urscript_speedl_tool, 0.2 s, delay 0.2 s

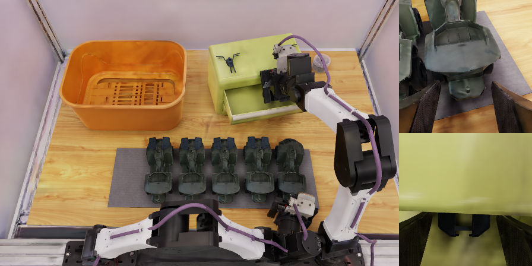R 238 859 668, -18 66 73, 97 0 24, 77. L 249 928 330, 27 15 95, 96 2 -28, 62. Camera 969, -1 86 51, 100 1 0

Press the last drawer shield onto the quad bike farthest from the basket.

speedl(in_tool([0.000, 0.000, 0.000, 0.00, 0.00, 0.00]), a=5) # right
rq_move(110) # right
speedl(in_tool([0.002, 0.001, 0.000, 0.00, 0.00, 0.00]), a=5) # left
rq_move(168) # left
